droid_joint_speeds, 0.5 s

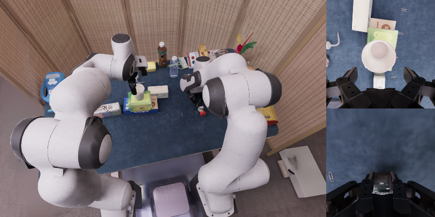R joints 2 22 -2 -130 -2 138 -52, 469 -259 42, -25 -4 -97, 16 -99 0, 26. L joints -17 -1 2 -128 1 127 23, 504 117 245, -1 1 -100, -99 -11 1, 85. Camera -83 4 1101, 46 -3 -89, -10 -99 -2

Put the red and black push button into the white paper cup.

[0.11, -0.40, 0.06, -0.24, -0.07, 0.15, 0.34, 1.00, 0.13, -0.23, 0.12, -0.21, 0.04, -0.02, 0.24, 0.00]
